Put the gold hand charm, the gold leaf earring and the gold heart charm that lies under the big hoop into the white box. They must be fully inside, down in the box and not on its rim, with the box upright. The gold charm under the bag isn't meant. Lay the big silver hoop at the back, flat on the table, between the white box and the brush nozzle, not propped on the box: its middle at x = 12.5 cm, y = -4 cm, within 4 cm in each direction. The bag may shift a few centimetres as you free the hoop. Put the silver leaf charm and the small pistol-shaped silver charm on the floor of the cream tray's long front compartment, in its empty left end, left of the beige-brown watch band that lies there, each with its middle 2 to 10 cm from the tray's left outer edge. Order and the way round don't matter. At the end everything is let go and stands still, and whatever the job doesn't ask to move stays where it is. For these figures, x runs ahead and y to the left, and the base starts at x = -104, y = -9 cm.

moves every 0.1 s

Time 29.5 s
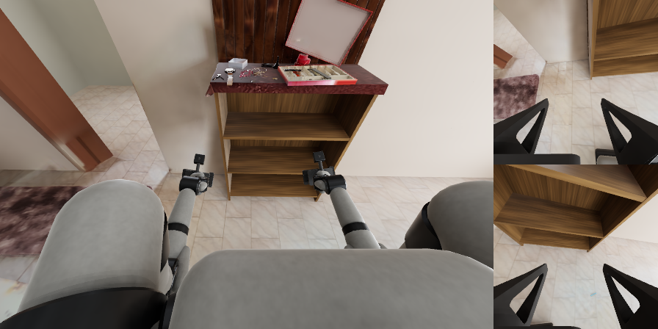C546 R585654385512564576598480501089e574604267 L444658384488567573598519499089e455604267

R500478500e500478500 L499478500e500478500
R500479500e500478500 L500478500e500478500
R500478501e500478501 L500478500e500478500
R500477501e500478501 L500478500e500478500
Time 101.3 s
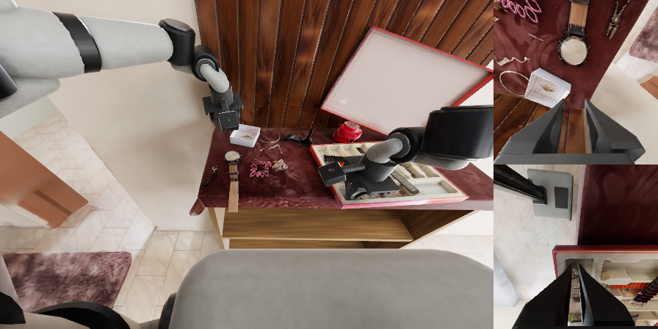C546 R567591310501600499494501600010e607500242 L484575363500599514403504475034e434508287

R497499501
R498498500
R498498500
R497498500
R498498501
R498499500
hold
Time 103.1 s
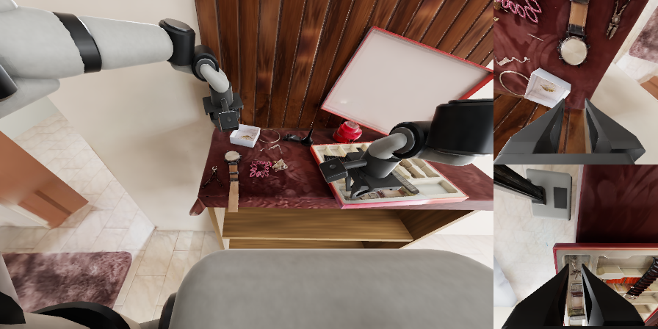C546 R567587310500600500493500600019e606500239 L484575363500599514403504475034e434508287

R499463500
R509462492
R520465483
R527481479
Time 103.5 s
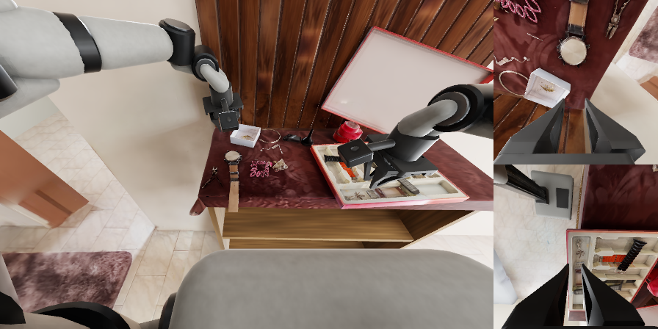C546 R571573307500600502492499600019e605500226 L484575363500599514403504475034e434508287

R528494478
R520501480
R514500487
R507499493
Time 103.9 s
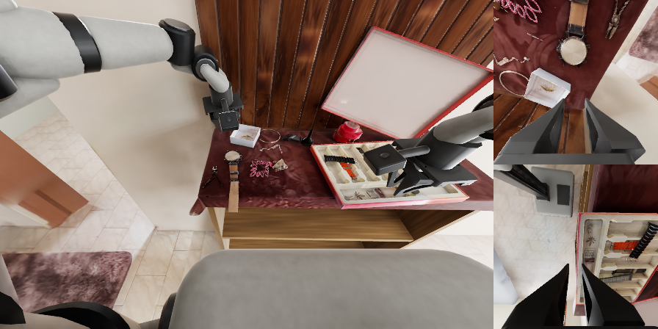C546 R578572301500600502493498600019e605505215 L484575363500599514403504475034e434508287

R502501495
R500501497
R500501497
R500501497
R500501497
hold
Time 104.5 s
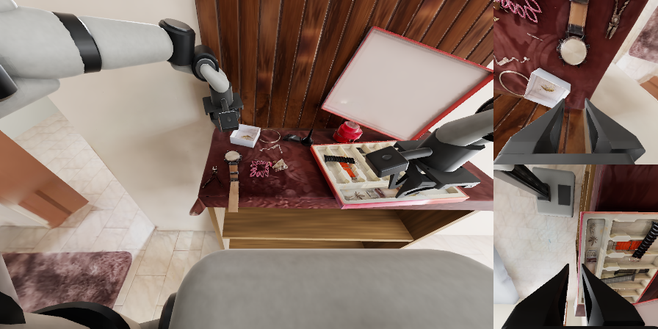C546 R579573301500600501493499600019e604506214 L484575363500599514403504475034e434508287

hold
hold
hold
hold
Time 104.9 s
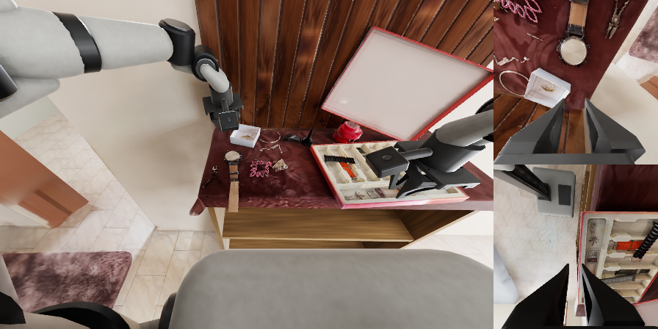C546 R579573300500600501493499600019e604506214 L484575363500599514403504475034e434508287

hold
hold
hold
hold
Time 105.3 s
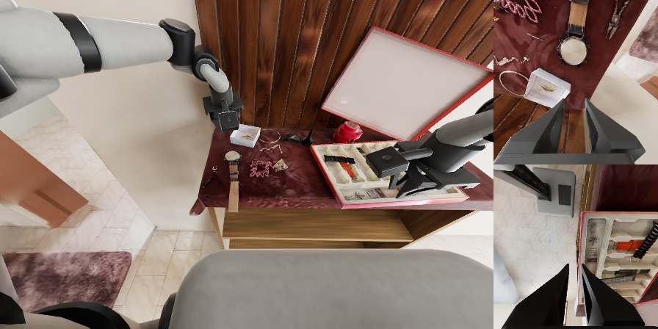C546 R579573300500600501493499600019e604506214 L484575363500599514403504475034e434508287

hold
hold
hold
hold
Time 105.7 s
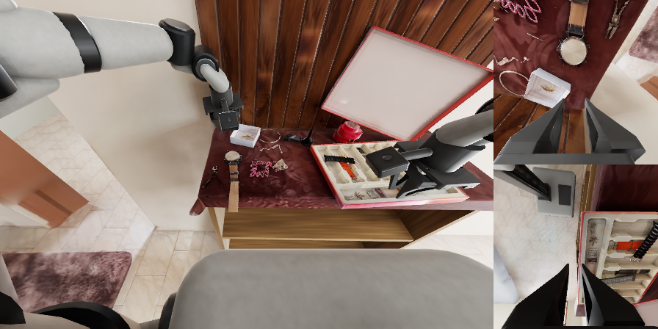C546 R579573300500600501493499600019e604506214 L484575363500599514403504475034e434508287

done
